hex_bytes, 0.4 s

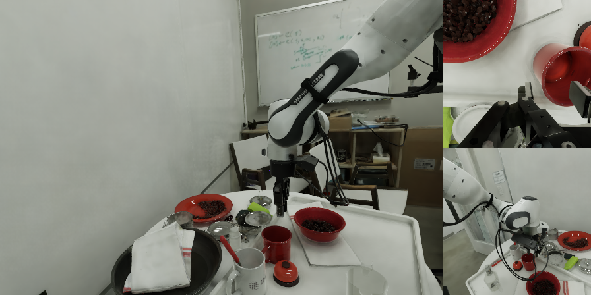R 159 391 677, -6 99 -15, -43 -16 -89, 42. Camera 527, -2 24 97, 100 8 0

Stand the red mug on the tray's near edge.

7FB7FC8008008008007F7
